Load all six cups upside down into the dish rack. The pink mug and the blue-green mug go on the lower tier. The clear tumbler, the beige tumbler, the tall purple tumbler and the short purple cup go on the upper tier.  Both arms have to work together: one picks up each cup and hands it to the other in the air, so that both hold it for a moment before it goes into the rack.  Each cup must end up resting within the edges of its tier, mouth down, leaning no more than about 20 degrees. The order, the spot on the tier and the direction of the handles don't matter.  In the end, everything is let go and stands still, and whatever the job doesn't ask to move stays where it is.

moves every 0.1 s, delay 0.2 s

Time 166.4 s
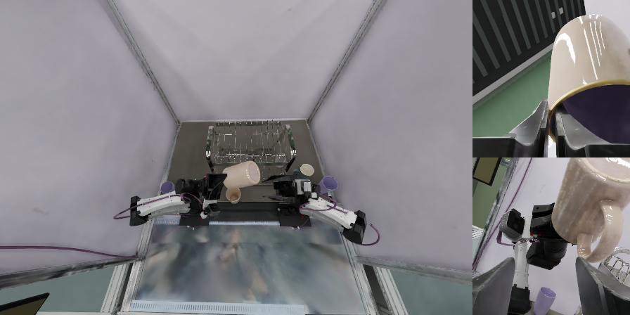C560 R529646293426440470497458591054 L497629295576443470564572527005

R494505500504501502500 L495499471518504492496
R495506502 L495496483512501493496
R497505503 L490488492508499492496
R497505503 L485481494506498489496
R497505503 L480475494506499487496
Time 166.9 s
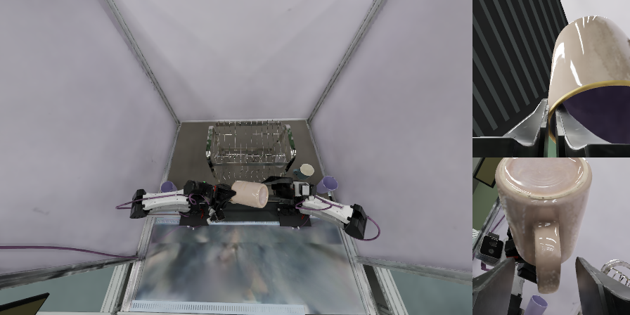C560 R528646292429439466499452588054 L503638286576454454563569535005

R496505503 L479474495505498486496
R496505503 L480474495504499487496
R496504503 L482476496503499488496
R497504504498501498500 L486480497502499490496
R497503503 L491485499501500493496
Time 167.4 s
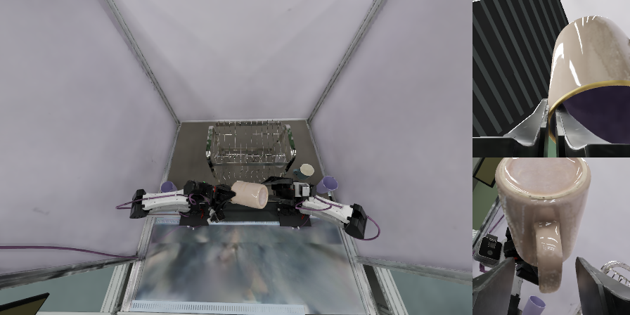C560 R528647291429439465500451587054 L501635284574451453567564538005

R498501503 L496490500500500496496
R499500502 L499493501
R501498501 L502497502
R501498501 L504501502
R502497501 L505504503499500503496
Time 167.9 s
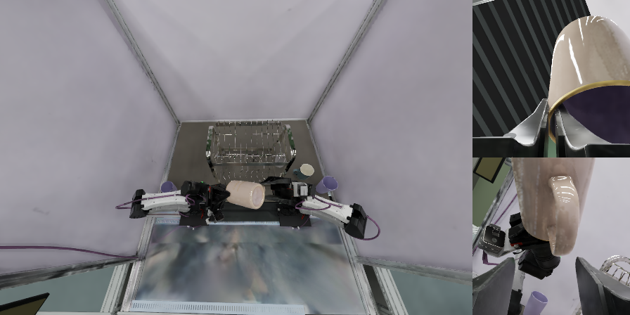C560 R527648292427440466498452588054 L497630283569446451572557539005

R502497500 L505504502499500503496
R502497500 L504504502499500503496
R502497500 L503503501
R502497499 L503503502
R502497499 L502502501
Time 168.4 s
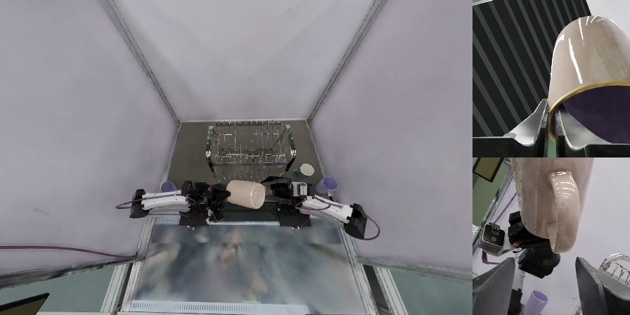C560 R527648293427440467499453588054 L498631284569447452572558539005

R502498499 L502502500
hold
hold
hold
L498498500
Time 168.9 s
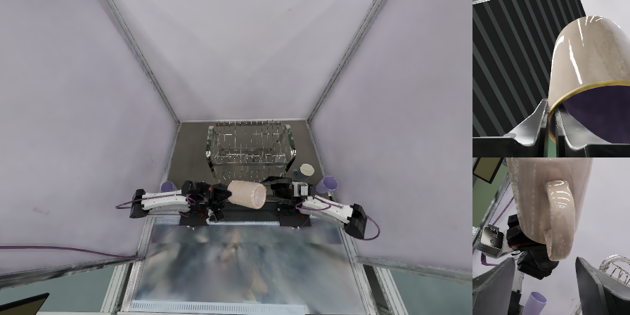C560 R527648292427440467499453588054 L499632284571448452570560538005

L498498500
L498498500
L498499499
L498499499
L498499499
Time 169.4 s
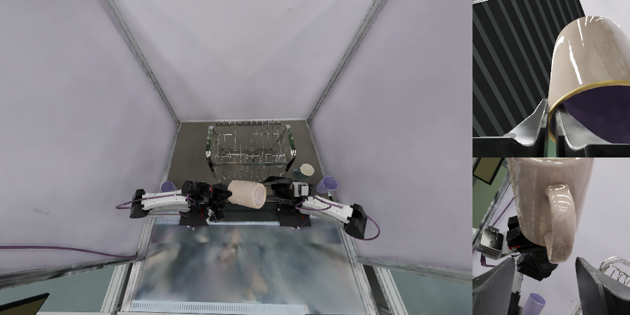C560 R528647292428439467500452588054 L499631284571448452570560539005

L498499499
R499499500500498500500 L497497500498503499496
R498497501501497500500 L495496501497506499496
R497494503502497500500 L494495505495509499496
R497492504504497500500 L495495508493510500496
R499488503505497501500 L497498508494509500496
R500487501505497502500 L499500506494508501496
R495487498504498502500 L500501503496506501496
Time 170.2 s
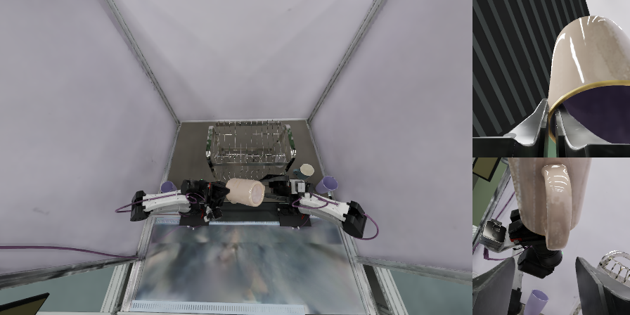C560 R525648296427440467498454589054 L497629287567445451573561531005

R491486495504500501500 L500502501497504501496
R487481490504500501500 L499501500498503500496
R483479490503501501500 L502503501
R485481494502502501500 L504504502
R487485498501503501500 L505505503498500502496
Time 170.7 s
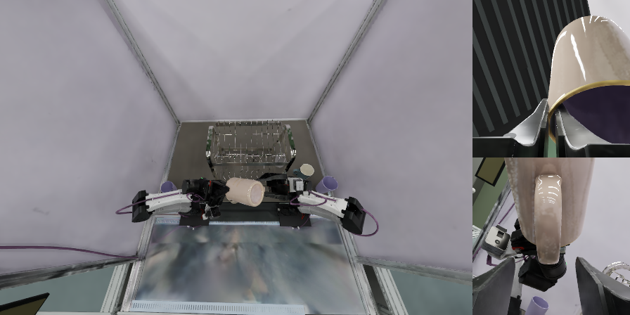C560 R522643293429441462494451587054 L496629287564443448575561525005

R491491503500504500500 L505505504498499503496
R493494504500504500500 L504504503
R497495504500504501460 L504504503
R499493503501503501460 L503504503
R500492502501502502460 L503504503
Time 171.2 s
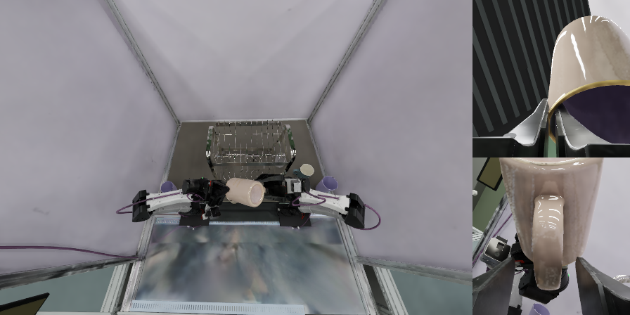C560 R519641292429441462494451587043 L497629287564444448575562525005

R500493500501501501482 L503503503
R501494500501501501483 L503504503
R501495500501501501483 L504504502
R502496500 L505505502
R502496500 L505505502
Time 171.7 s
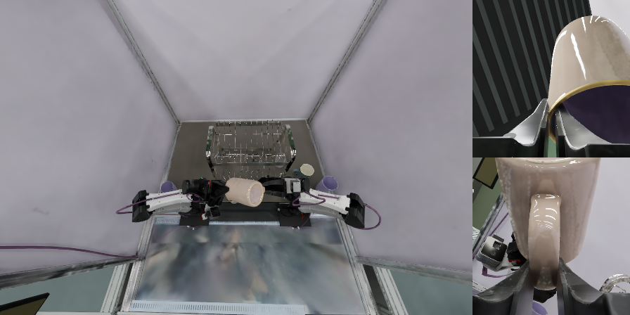C560 R518640292428441463495451587018 L496629287564443448575561525005

R502496500 L505505503
R502496500 L505505503
R502496500 L505505503
R502496500 L505505502
R502497500 L504504502
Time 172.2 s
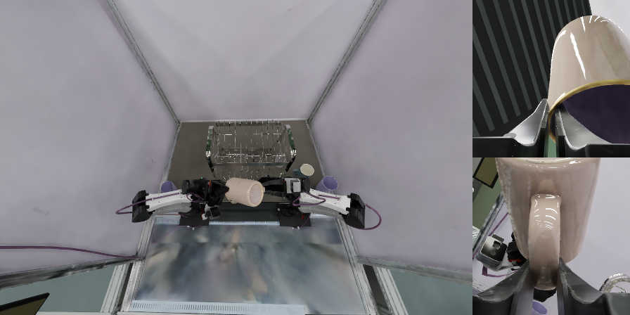C560 R518640292428441463495451587018 L496629287564443448575561525005

R502497500 L503504502
R502497500 L503504502
R502497500 L503504502
R502497500 L503503501
R502497500 L502503501
R502497500 L502502501
R502497500 L502502502
R502497500 L502502501
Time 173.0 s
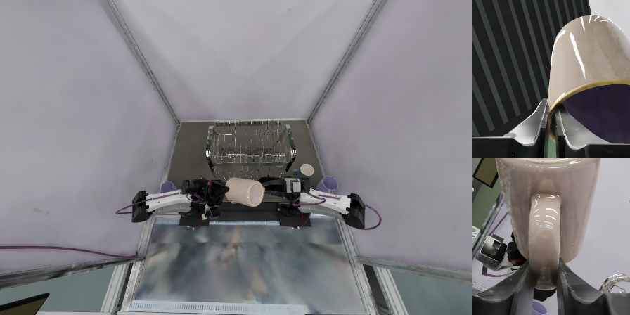C560 R518640292428442463495451587018 L496629287564443449574562526005

R502497499 L501502501
R502497499 L501502501
R502497499 L501502502
R501497500
R501497500
R501497500
R502497500
R502497500
R502497500
R502497500
R502497499 L502501500500501501532
R502497499 L502501500500501501532
R502497499 L501501499500501501528
R498502500497499498490 L495497494503502498500
R497504501497498497490 L493496492503502498500
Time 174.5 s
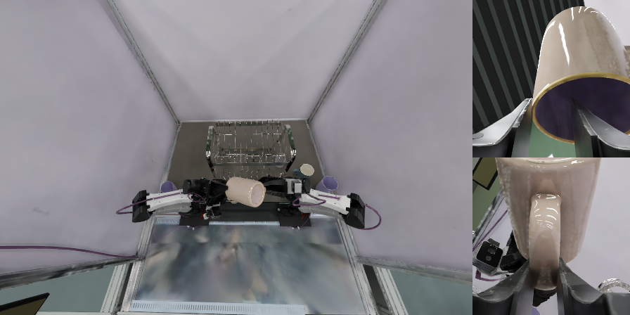C560 R519639292429440463499448585018 L498631289567443452572564525036

R496504501497498497490 L495497493503503498500
R496504501497499497490 L495497493503502498500
R498503501497499497490 L495508501499504503500
R498503501497499498490 L494517507495505507500
R498504501498499498490 L496536521489505515500
R499502500 L500551532483505522500
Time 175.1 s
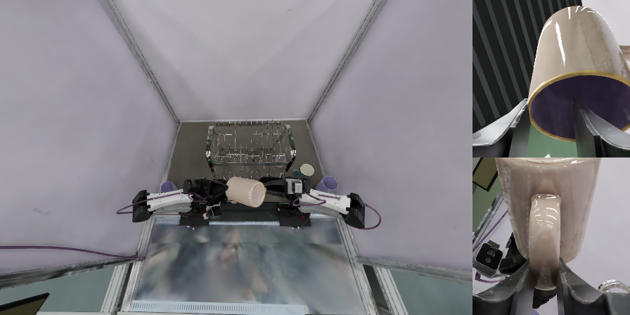C560 R518639292428440464498450587018 L498632290567444452572566523036

R503499496 L501556536477506527500
R504498494503498501490 L503558538470507530500
R503501494504503503490 L499538533463508528500
R497509498503509501490 L489514525460509521500
R490522501502517497490 L475473517461506508500
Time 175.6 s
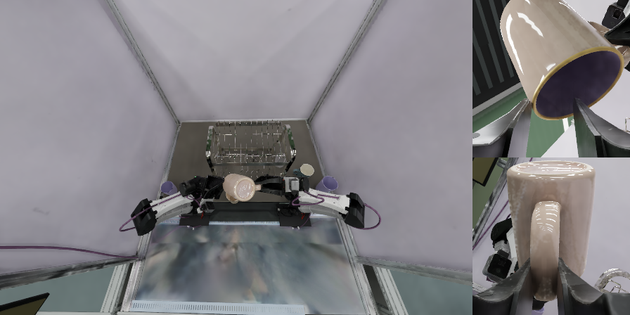C560 R518639293428440466498453588018 L494648304580451466554584507037

R484536509500526493490 L466447515462502499500
R481549514500532488490 L469434527461497495500
R478556517501535484490 L474431542457493494500
R481557519504536482490 L479443557454491494500
R484557518506536480490 L479451561454489492500
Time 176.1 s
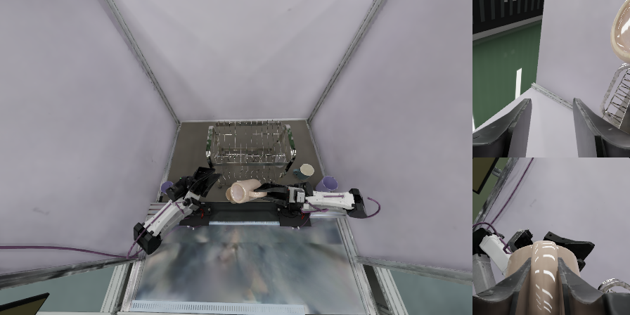C560 R520642286427437474510452587018 L481631308580442486555581478037

R491556518508535479490 L477463562456487491500
R497553517510533479490 L477473564456486490500
R502552517511532478490 L473487565457484490500
R506550517512530477490 L470496564458482490500
R511550517512529476490 L467507558460481491500
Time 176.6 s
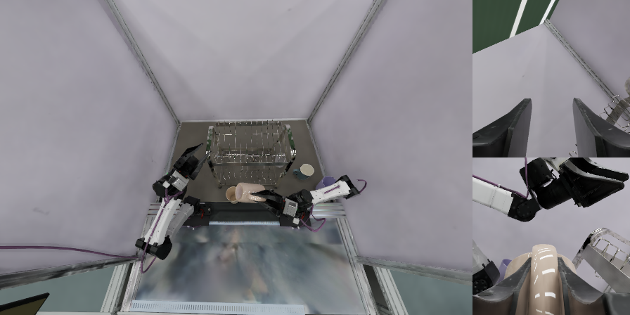C560 R518654288413451500528450582018 L473615327573438529568559456037

R514549518512528475490 L465513551462481491500
R517550521512528474490 L464521544463480491500
R519551522513528472490 L463528538464480491500
R519553526512529473490 L463535532465480491500
R518553528512528473490 L462540527465480492500
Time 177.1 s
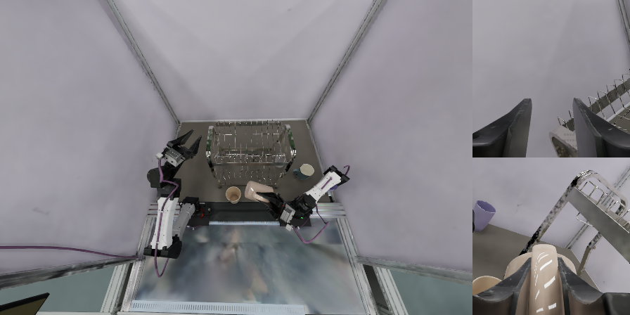C560 R524665293408471526539443572018 L460619344554454570584530455037

R512553533510528477490 L461545521466480492509
R507552535508527480490 L463547515466480493509
R497550540506526485490 L464550508467481493507
R489547544503524490490 L466551503468481494500
R480539547498520498490 L466552498469481494500
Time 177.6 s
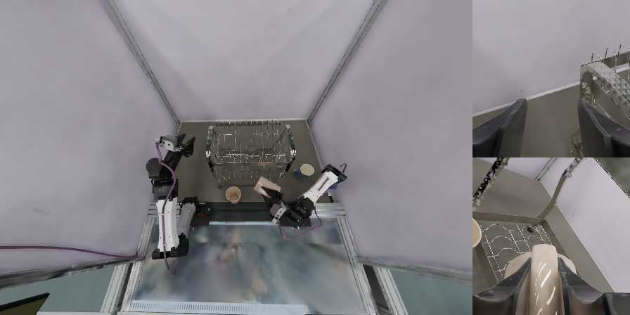C560 R531680307421489560551435556018 L446636352529486595596505471046

R474533548494515505490 L466552495469481494500
R466527544490508512490 L467550491469482495500
R461522541488504519490 L467548489470482495500
R458518535486500524490 L469547486470483495500
R457517532485499528490 L470547484471483495500
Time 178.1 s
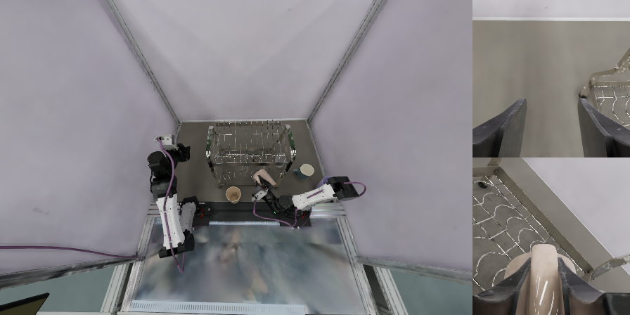C560 R526693329449495586571442539018 L432658351504526596599489498046

R461518527483499529490 L470544482471484495500
R464521525483499528490 L470542481472484496500
R468521521482499526490 L469539480472485496500
R471525520482499522490 L469538480472485497500
R476523515485498516490 L468537478472486497500
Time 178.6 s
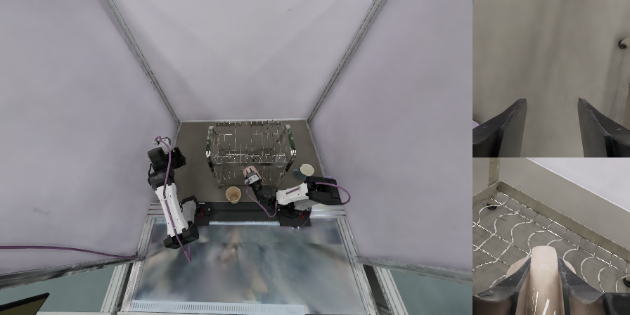C560 R515698342460494592590479538018 L420680345487564575595485529046

R480522512487498510490 L468536478472487497500
R486522506491496502490 L467535476473487497500
R491521502493495497490 L467535476472488497500
R494520500496495494490 L468533475473489497500
R495520499497495492490 L469533474473489496500
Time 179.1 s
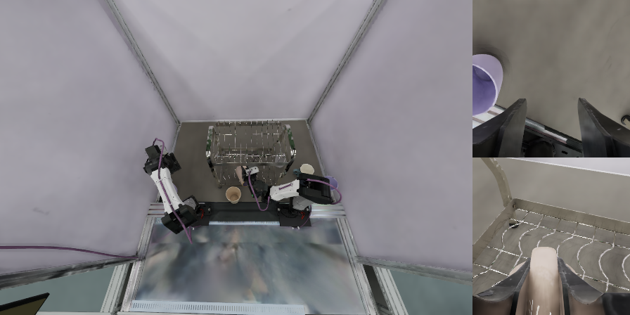C560 R510699347465497594594505535018 L408698336482590539583493555046

R495520498497494491490 L474528478478492496500
R495520498498494491490 L479522482482494496500
R496520498498495491490 L488511490490499498500
R497519498498496491490 L494504495495501500500
R499519498498497491490 L498498498499503501500
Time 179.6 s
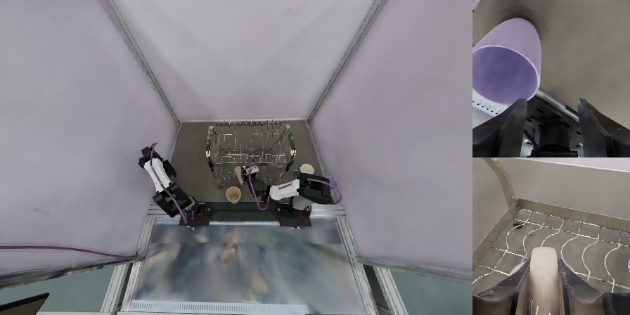C560 R509699348463497593593506537018 L400709328486599508574505567046

R501519498498498491490 L499497500500503501500
R502519498498499491490 L499497500501503500500
R502518498498499491490 L499497501501503500500
R502519498498499491490 L500497501501503500500
R502519498498499491490 L500497501
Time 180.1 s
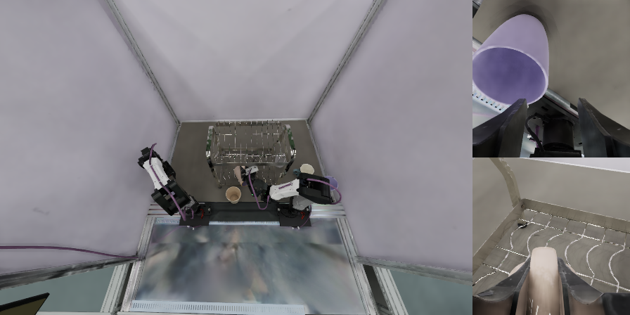C560 R508699348462497592592506538018 L399710327486599506574506567046

R503519498498499491490 L500497502
R503519498498499491490 L500497502
R503519498498500491490 L499497502
R503519498498500491490 L499497502
R503518498498500491490 L499497502
